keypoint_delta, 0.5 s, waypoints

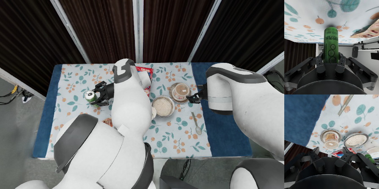R 278 752 337, -38 82 43, -75 0 -66, 85. L -262 772 311, -92 34 -19, 20 0 -98, 52. Camera 878, 1 92 39, 100 -1 0

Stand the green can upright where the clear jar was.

R500500500503500503497500497 L500506502491500540507499461
